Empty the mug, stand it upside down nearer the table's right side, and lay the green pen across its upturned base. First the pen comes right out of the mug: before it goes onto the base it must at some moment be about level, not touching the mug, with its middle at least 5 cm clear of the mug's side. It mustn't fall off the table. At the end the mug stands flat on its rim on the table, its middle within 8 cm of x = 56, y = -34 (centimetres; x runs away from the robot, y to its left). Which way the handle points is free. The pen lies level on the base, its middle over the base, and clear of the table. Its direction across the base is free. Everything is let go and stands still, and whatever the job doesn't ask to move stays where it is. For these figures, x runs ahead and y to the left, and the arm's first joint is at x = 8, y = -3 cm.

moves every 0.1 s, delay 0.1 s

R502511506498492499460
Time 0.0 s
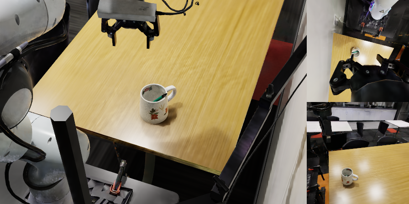C547 R488688472500600494401501514087e429617373

R503523512497484498460
R506533518496476497460
R507539521495473497460
R509541522494471497460
R510540522494471497470
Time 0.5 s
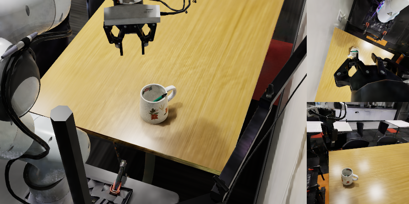C547 R489698477505599490401504489046e432615377

R510539521495471497480
R510538521495471497490
R510538520495471498500
R510538520495471498500
R510538520495471497500
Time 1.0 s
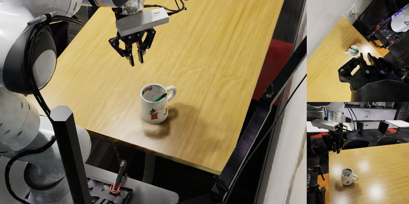C547 R491713484512598486411504455025e437613388

R510539521495470497500
R510539520495470497500
R510539520495471498500
R508527514497479498500
R508525513497481498500
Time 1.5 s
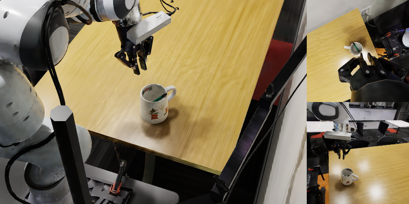C547 R494727490520597485431503427025e440612400

R508522512497481498500
R507521511498482499500
R506516508498486499500
R506514507499488499500
R505512506499489499500
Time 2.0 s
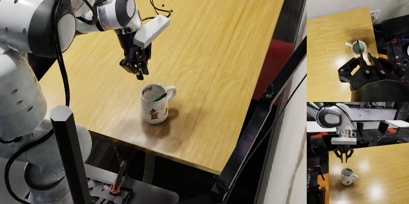C547 R496735494525596485447501415025e442612407

R505511505499490499500
R504511504499490499500
R504510504500491499500
R504510504500491499500
R504509504500491499500
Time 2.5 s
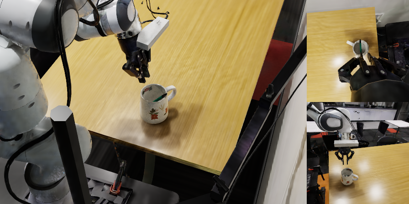C547 R496739495527595486455500411025e443612410

R504508504500493500500
R503505503500495500500
R503502502500496500500
R503500502501497500500
R503499503
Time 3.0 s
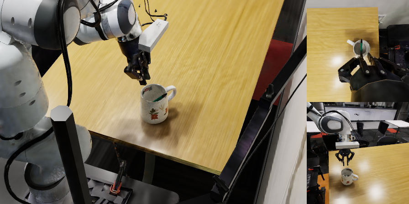C547 R497741495528595486458499409025e443613412

R502499503
R501499502
hold
hold
hold
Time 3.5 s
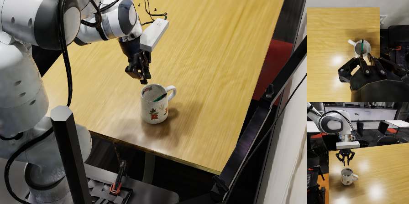C547 R497741496528595488460500408025e443613412

hold
hold
R511509494500497500500
R521519490500495500500
R525523488500495500500
R523529489499496500500
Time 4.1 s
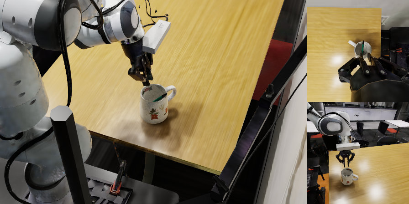C547 R501744494529595490464501407025e444613413

R517529493
R512528497
R510525499
R509521499
R508516499
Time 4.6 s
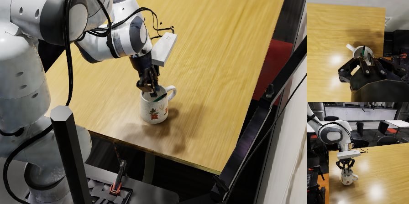C547 R505754492529595490467500406025e447615419

R508512500
R507511500
R508510500
R508511500
R508511500
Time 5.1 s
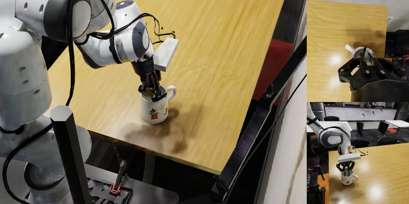C547 R506757491529595490467500406025e448616422

R507509500
R506506501
R505504501
R505502502
R505501502
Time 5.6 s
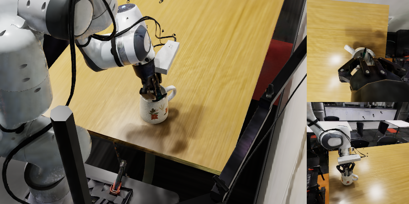C547 R507759491528595490467499405025e449616424

R505501502
R505501502
R503501502
R501501503
R499501502
R499501502
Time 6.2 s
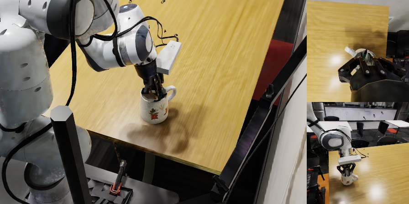C547 R508759491529595489466500406025e449616424

hold
hold
hold
hold
R499499499500499500474
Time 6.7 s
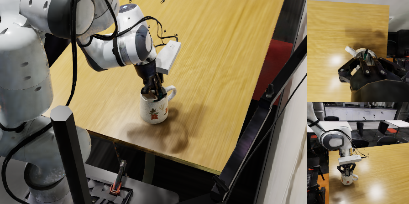C547 R508759491529595489466500406025e449617425

R499499499500499500474
R499499499500500500477
R499499499500500500487
R499499499500500500490
R499499499500500500490
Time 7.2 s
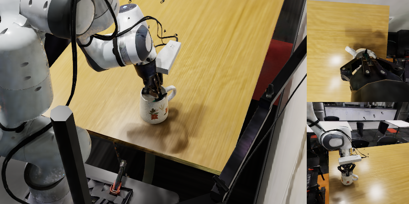C547 R508759491529595489466500406010e449616424

R499499499500500500490
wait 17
R502485499
R503470499
R505448498
R506432499
R508429509503500507490
